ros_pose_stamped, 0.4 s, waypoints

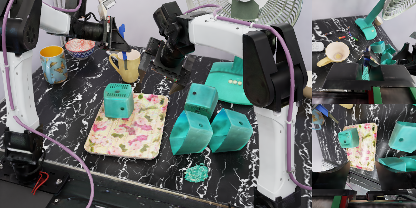R 300 52 167, 43 38 -82, 14 -92 -35, 86. L 452 202 177, 53 -80 -27, -62 -59 51, 11. Camera -475 -183 714, 76 23 -61, 30 -95 0
right_pose: {position: {x: 0.3004, y: 0.0515, z: 0.1671}, orientation: {x: -0.954, y: -0.029, z: -0.229, w: 0.193}}
right_gripper: {position: 0.0856}
left_pose: {position: {x: 0.4520, y: 0.2022, z: 0.1775}, orientation: {x: 0.781, y: -0.166, z: 0.431, w: 0.420}}
left_gripper: {position: 0.0107}

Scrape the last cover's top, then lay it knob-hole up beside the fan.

right_pose: {position: {x: 0.3110, y: 0.1272, z: 0.1664}, orientation: {x: -0.888, y: -0.109, z: -0.413, w: 0.171}}
right_gripper: {position: 0.0862}
left_pose: {position: {x: 0.4520, y: 0.2022, z: 0.1775}, orientation: {x: 0.780, y: -0.167, z: 0.432, w: 0.420}}
left_gripper: {position: 0.0000}
